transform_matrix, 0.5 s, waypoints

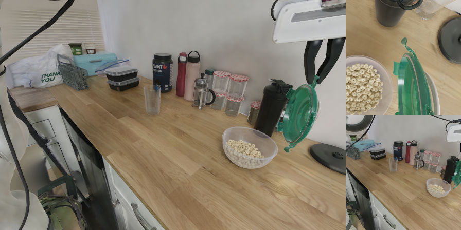R 582 -339 296, 6 -16 -99, 37 -91 17, 9. Camera 83 -343 394, 65 58 -49, 68 -74 3
matrix: 0.927 0.370 0.059 0.582 0.375 -0.913 -0.160 -0.339 -0.005 0.170 -0.985 0.296; gripper: 0.009

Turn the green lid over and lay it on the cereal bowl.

matrix: 0.927 0.370 0.062 0.581 0.376 -0.911 -0.169 -0.338 -0.006 0.180 -0.984 0.296; gripper: 0.000
